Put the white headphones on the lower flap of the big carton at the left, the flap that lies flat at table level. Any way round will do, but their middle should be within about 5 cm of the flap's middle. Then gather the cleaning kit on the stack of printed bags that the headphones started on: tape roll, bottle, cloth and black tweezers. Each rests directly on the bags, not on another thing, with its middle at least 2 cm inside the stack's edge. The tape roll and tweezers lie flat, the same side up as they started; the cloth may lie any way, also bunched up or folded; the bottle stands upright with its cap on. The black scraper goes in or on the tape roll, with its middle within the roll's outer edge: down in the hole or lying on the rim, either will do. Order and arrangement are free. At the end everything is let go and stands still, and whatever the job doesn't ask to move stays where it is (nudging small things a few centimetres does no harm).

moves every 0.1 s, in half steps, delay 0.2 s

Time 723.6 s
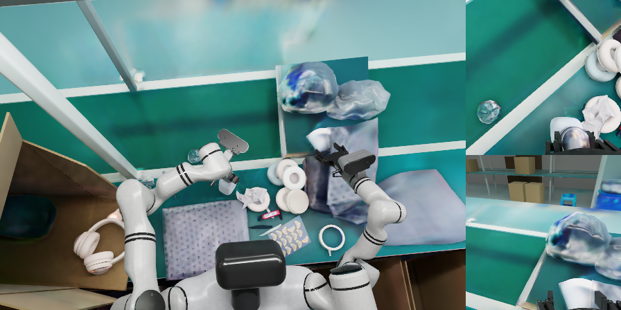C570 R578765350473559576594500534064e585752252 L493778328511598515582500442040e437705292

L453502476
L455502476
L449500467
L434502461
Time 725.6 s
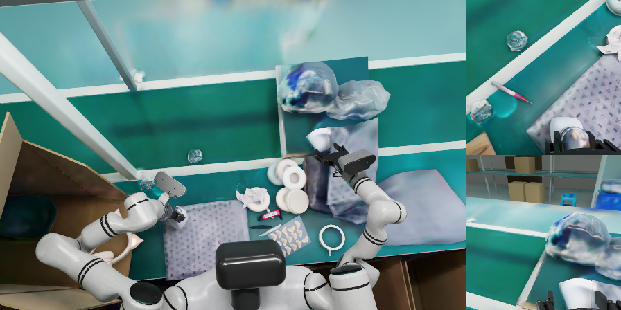C570 R578765350473559576594500534064e585752252 L448783298510599514582500443040e395710261

L498516500
L500514500
L498514500
L498516500
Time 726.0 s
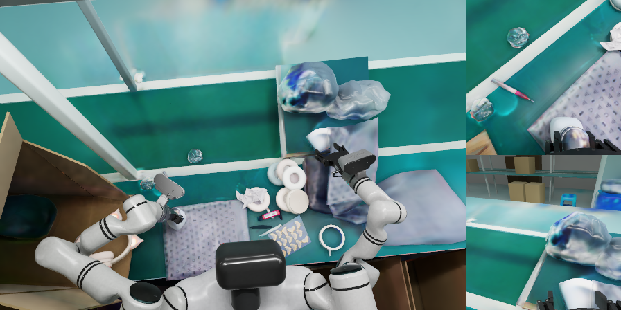C570 R578765350473559576594500534064e585752252 L447787297510598514582500443040e394712259

L498510500
hold
hold
hold
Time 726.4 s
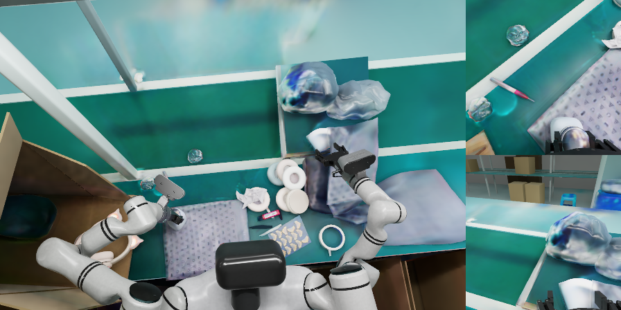C570 R578765350473559576594500534064e585752252 L447788297510598514582500443040e394713258

hold
R500506486494504501476
R501512472488510500476
R502520454480514499484
R500526441474518500500
